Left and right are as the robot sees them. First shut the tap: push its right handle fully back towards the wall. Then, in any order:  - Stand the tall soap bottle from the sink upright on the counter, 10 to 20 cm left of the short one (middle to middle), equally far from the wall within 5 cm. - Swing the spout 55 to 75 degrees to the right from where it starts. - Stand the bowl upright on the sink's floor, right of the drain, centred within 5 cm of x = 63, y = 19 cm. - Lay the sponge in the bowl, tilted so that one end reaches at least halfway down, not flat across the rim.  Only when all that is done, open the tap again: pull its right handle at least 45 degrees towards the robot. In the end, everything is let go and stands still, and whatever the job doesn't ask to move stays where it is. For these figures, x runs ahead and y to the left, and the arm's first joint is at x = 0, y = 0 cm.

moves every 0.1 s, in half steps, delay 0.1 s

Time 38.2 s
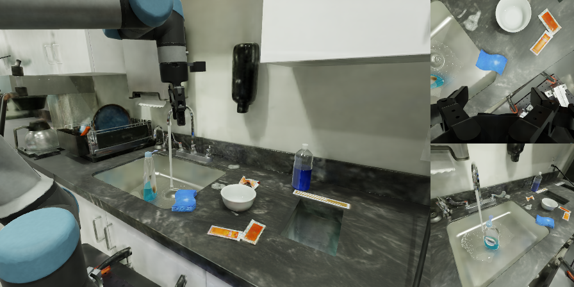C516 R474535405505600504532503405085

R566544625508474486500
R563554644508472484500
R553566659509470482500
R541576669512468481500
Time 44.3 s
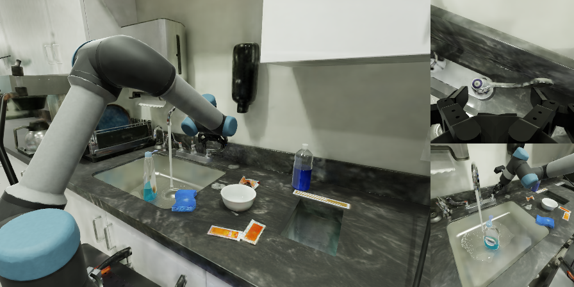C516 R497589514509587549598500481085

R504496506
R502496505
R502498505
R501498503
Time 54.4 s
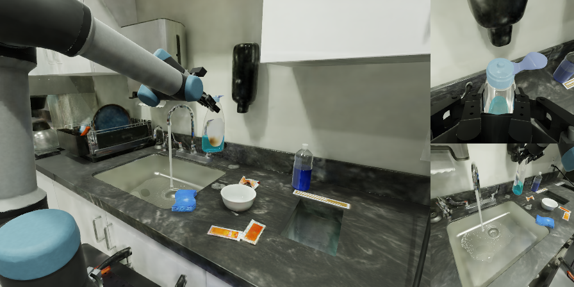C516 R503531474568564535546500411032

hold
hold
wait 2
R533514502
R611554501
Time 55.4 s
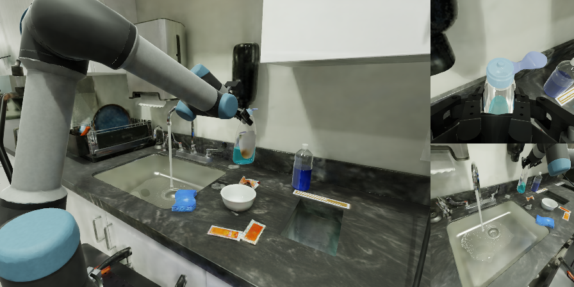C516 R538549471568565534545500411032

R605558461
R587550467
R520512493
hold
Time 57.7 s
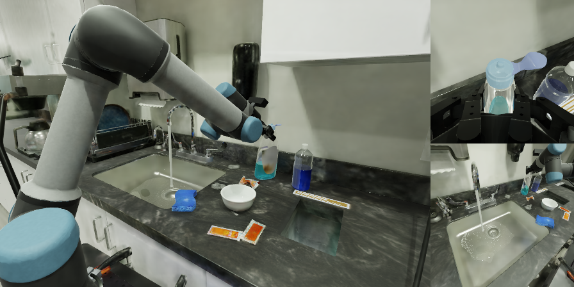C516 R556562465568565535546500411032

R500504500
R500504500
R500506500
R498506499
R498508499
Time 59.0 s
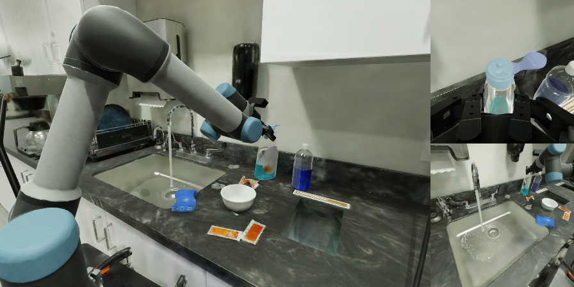C516 R556562465568564535546500411037

R500502500500500500540
R486490492500500500532
R473474486500500500520
R443442470500500500508
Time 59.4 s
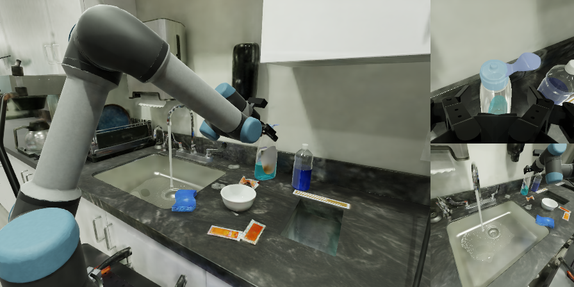C516 R555561464568564535546500411081

R423422460
R440440471
R475472488
hold
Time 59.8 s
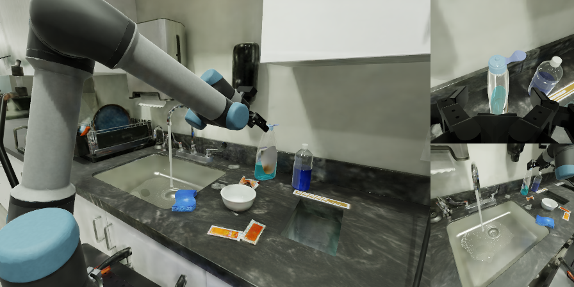C516 R545551459568565535546500411085

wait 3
R496504494496498500500
R483524477484494503500
R464550454467484509500
R441572429451476516500
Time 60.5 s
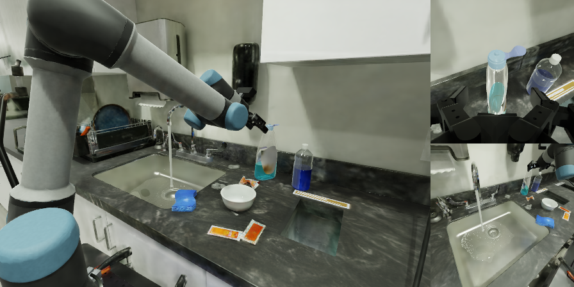C516 R543554456566568532548495413085

R424588407441468520500
R407596390435462525500
R396598379434456528500
R388592378439454532500
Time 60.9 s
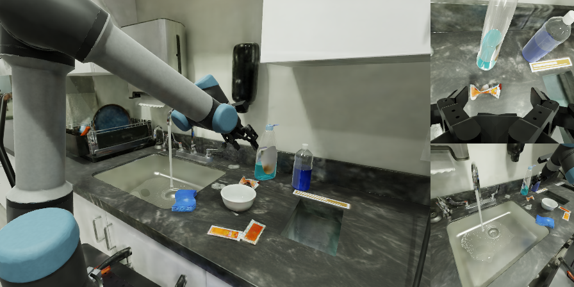C516 R528570440550585516567473431085

R389582381445456533500
R399566395454460532500
R419548416465468525500
R450530447478480517500
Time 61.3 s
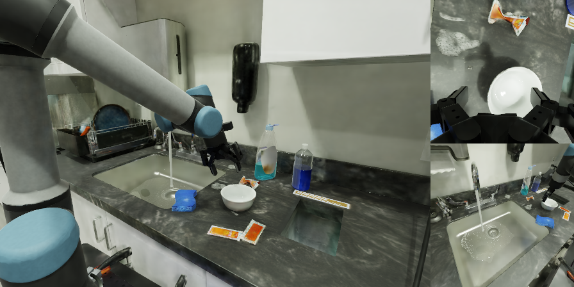C516 R508584419530595496588471463085

R478514474491492507500
R497502492
hold
hold
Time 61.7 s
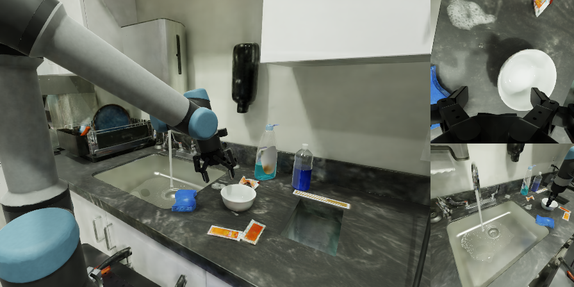C516 R503587414526596492592473470085

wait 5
R503512499500500500475
R505524498500500500475
R507534498500500500477
R505530498500500500491
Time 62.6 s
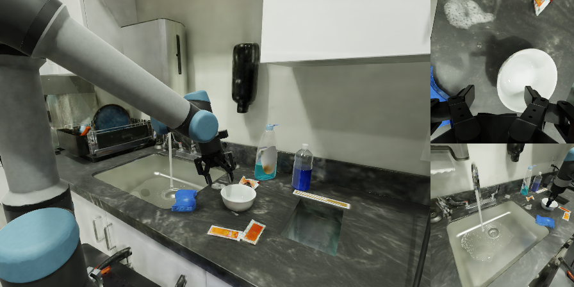C516 R504590414526596492591473470060

R505532498499500502485
R505534498499500502485
R505534498499500502485
R503530497500500500489
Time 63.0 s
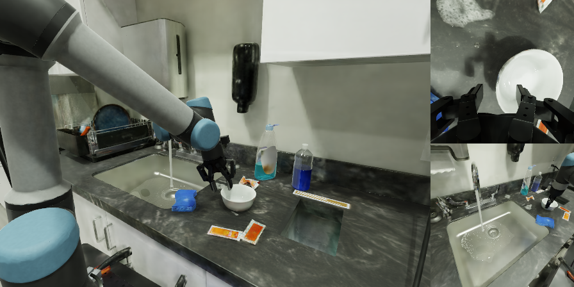C516 R505594414526596492592473470045

R503526497500500500490
R503524499499500502480
R503520499499500502489
R501514498499500502465
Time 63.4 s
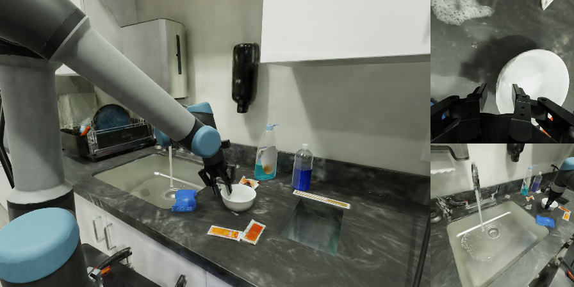C516 R506598414526596492591473470030

R500508500500500500475
R498506499500500500477
R498506499500500500492
R498502499499500502494
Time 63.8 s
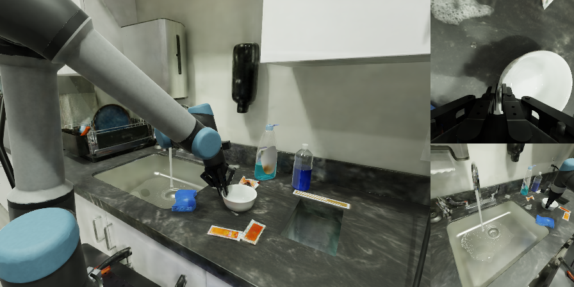C516 R506599413526596492591473470005

R498498499499500502494
R498480499499500502494
R499462502
R491432514
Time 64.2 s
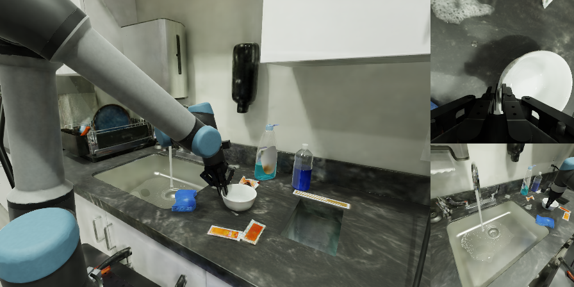C516 R506597413525596491592473470005

R484414524
R463410552501484498494
R447420572501468498494
R435428587500458500494
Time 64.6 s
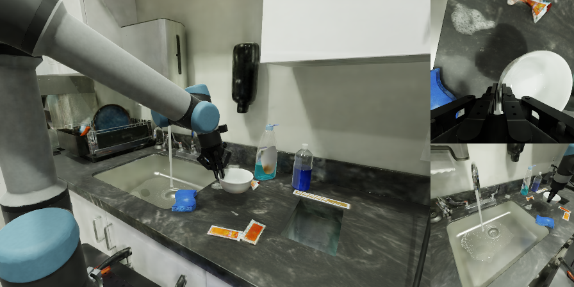C516 R500581421526596493594473478005

R436428585502460501494
R435428587502460501494
R435428587503458499494
R435428587500458500494
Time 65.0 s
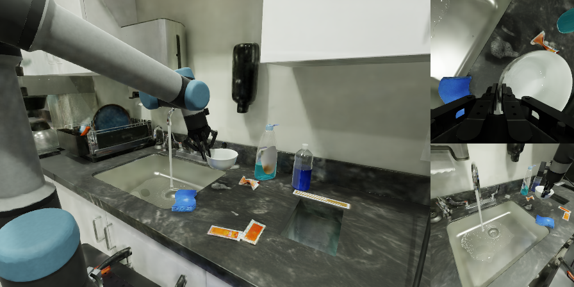C516 R490570434526596500596474500005

R435428587500458500494
R457454557500474500494
R480482525500488500494
hold
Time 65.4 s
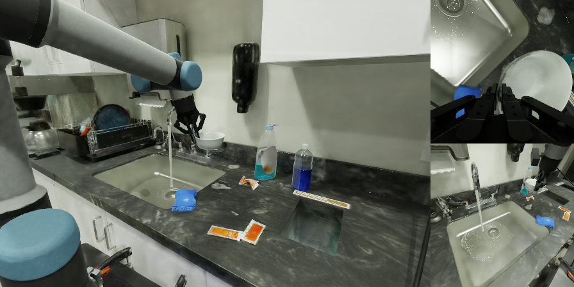C516 R481559446526596505594473520005

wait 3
R499514515
R494556543
R485614580
R468672608
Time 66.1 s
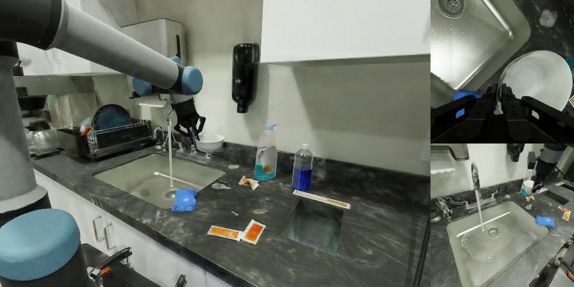C516 R480568453526596505594473520005

R448714615
R426738605
R413742583
R409722555
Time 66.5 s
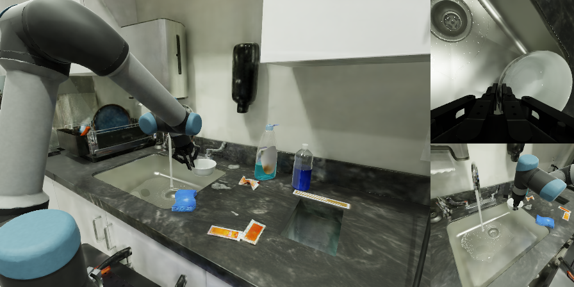C516 R468608473526596506594473520005

R420682530
R444618511
R474556501
R491516496
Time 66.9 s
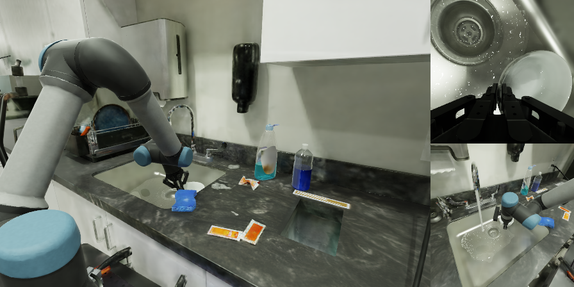C516 R458632477526596506594473520005

R497506497
R497504497
hold
hold
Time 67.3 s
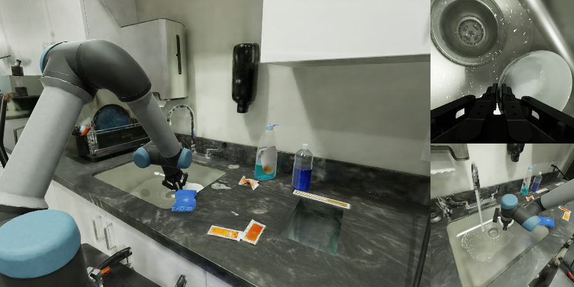C516 R457633477526596505594474521005

hold
R500502500
R500504500
R500506500
R500508500
R500508500
R500508500
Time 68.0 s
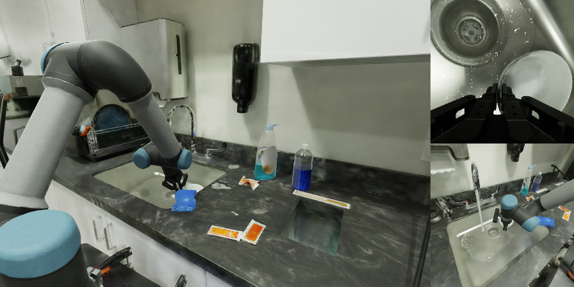C516 R457634477526596505594473520005

R500506500
R500506500
R500506500
R500506500
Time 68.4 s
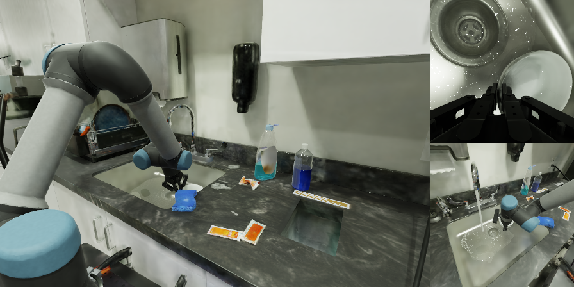C516 R457635477526596505594473520005

R501506498
R501504498
R500506500
R500500500
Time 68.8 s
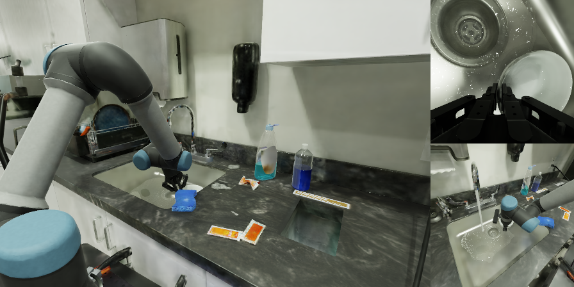C516 R457635477526596505594473520005

hold
hold
hold
R500500500500500500524
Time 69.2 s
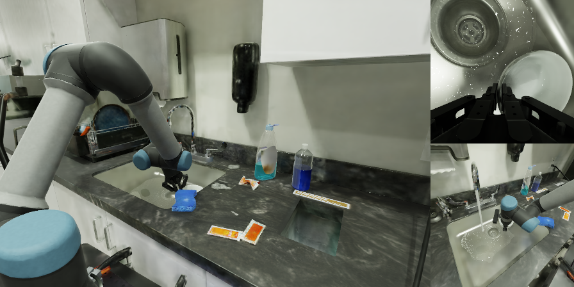C516 R457635477526596505594473521006

R500500500500500500524
R500500500500500500524
R500500500500500500513
R492466499500500500512
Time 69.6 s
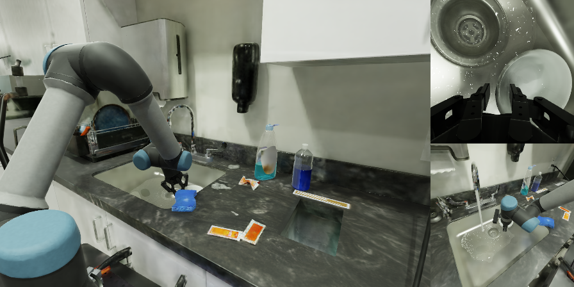C516 R457635477526596505594473521029

R482432497500500500510
R494412459511502506540
R512420423519502512540
R529424395523504517540
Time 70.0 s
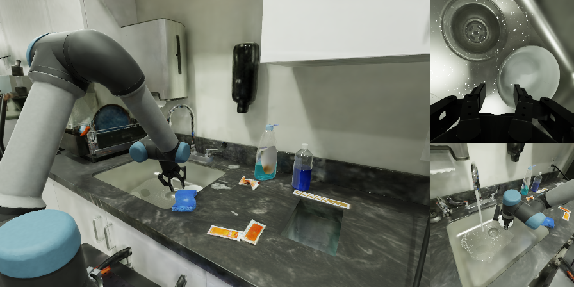C516 R456624473524597508595475519044

R530422398523504517537
R530420398523504517525
R528422397524504516513
R530422398524504516500
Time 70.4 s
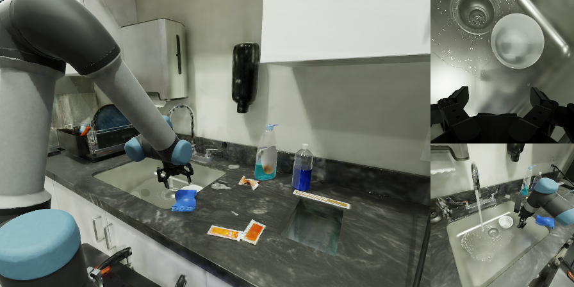C516 R461611454513597522598484514084

R531422396524504516500
R530422398526504516500
R528424397523504517500
R527424395523504517500
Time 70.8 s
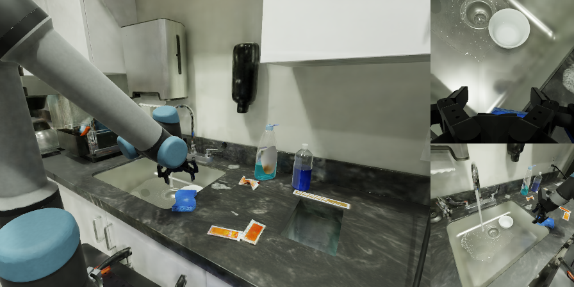C516 R466597435504593536599492509085

R527424395523502517500
R518452434515502510500
R508480473507502503500
hold
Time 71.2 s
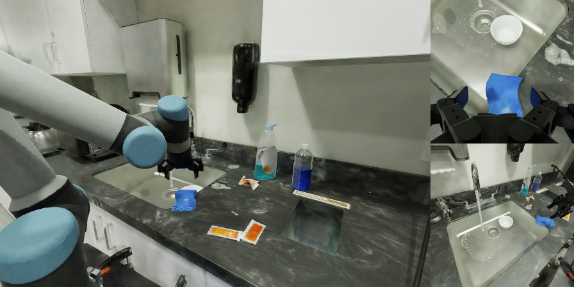C516 R470586419496588547600500507085

hold
hold
hold
R507508481
R519530439
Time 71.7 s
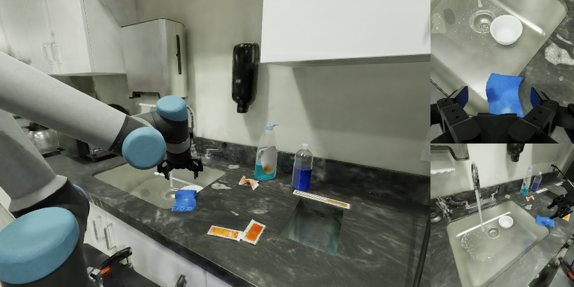C516 R470586419497588547600500507085

R525550405
R520548413500502500500
R508526456
R501506487
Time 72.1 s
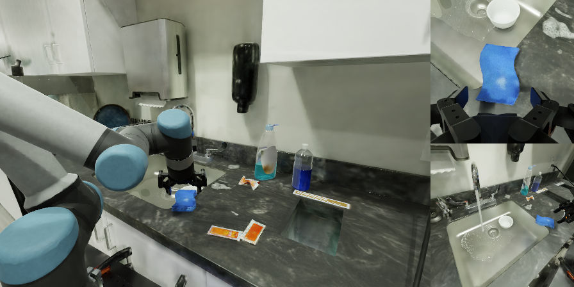C516 R474593405497588547600500506085

R498500499
hold
hold
hold
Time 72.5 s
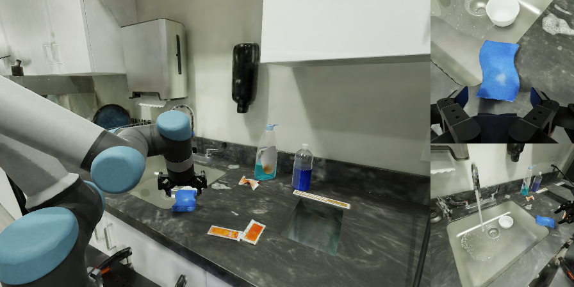C516 R474594404497588547600500506085

R500512506
R500522511
R501530515500502500500
R501530513
R499528513
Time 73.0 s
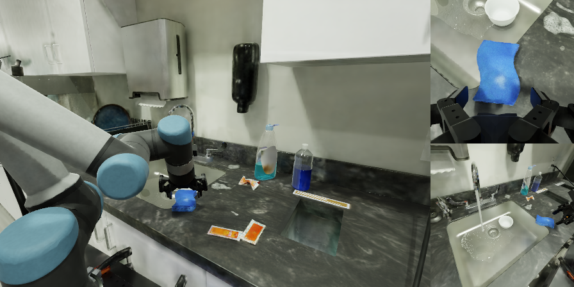C516 R474598407498588547600500505085

R499528513
R497528514
R497530514
R498522510499502502493
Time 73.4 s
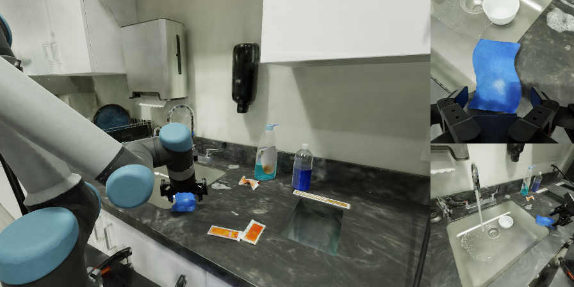C516 R474602409498588547600500505085

R499518508499502502493
R499508504500502500460
R499504502498500499460
R500500500498500499460
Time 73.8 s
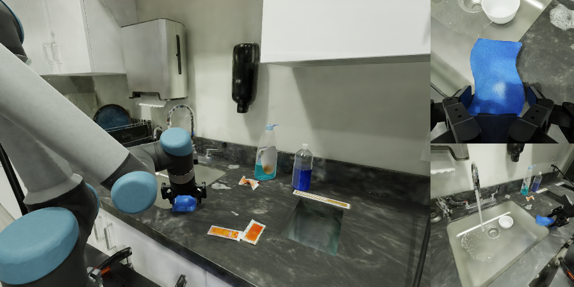C516 R474605410498588547600500504069

R500502500500500500460
R500498500500500500460
R500496500500500500460
R500476500500500500460
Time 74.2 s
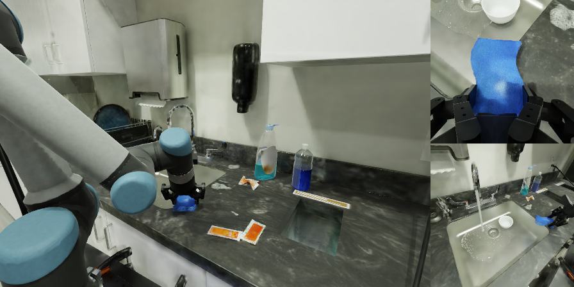C516 R474605410498588547600500504059

R502458501
R501428513
R502412529
R500412558484502498490
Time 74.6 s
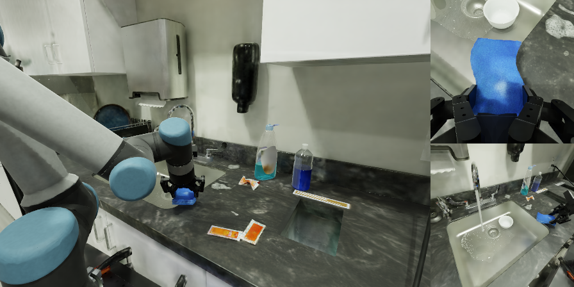C516 R473594412498588547600501504059

R497426576467504498490
R494436590455506500490
R494438590457508501490
R495438592457508501490
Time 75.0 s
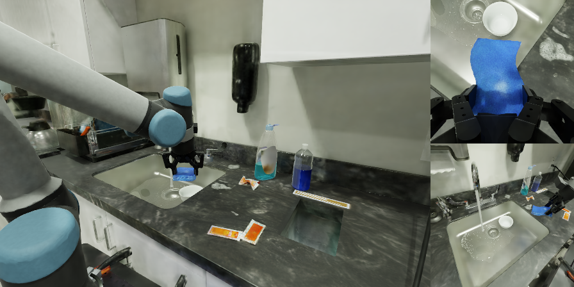C516 R472581427499597525600501501059

R494438590458508499490
R494438590456506498490
R494438590458506499490
R497460559472504500490
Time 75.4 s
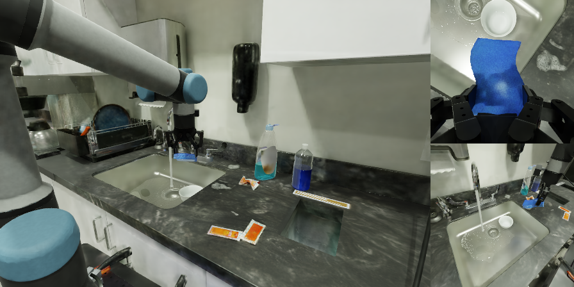C516 R471572441500600501600501496059

R499482525489502500490
hold
hold
hold
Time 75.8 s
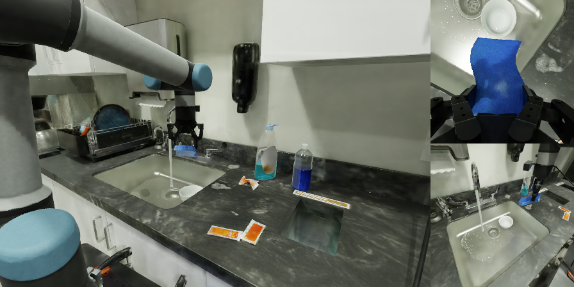C516 R471568446499600493600500495059

R503518514
R509572548
R510644587
R502702608
R488724600
